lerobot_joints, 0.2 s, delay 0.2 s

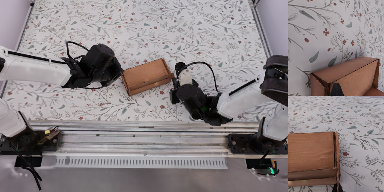R joints 69 102 25 42 43 26, 234 -113 57, 86 32 -40, 35 -94 -1, 0. L joints -51 95 41 8 -7 -79, 271 94 68, 55 -47 -69, 27 -68 68, 0. Camera -179 13 750, 45 -1 -90, 1 -100 2
{"right_j1.pos": 68.6, "right_j2.pos": 101.9, "right_j3.pos": 25.2, "right_j4.pos": 42.3, "right_j5.pos": 42.5, "right_j6.pos": 25.5, "right_grip.pos": 0, "left_j1.pos": -51.2, "left_j2.pos": 95.0, "left_j3.pos": 41.5, "left_j4.pos": 8.5, "left_j5.pos": -7.3, "left_j6.pos": -78.5, "left_grip.pos": 0}

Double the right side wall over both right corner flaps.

{"right_j1.pos": 68.5, "right_j2.pos": 101.9, "right_j3.pos": 25.2, "right_j4.pos": 42.4, "right_j5.pos": 42.6, "right_j6.pos": 25.5, "right_grip.pos": 0, "left_j1.pos": -51.3, "left_j2.pos": 97.2, "left_j3.pos": 42.2, "left_j4.pos": 11.6, "left_j5.pos": -7.1, "left_j6.pos": -78.6, "left_grip.pos": 0}
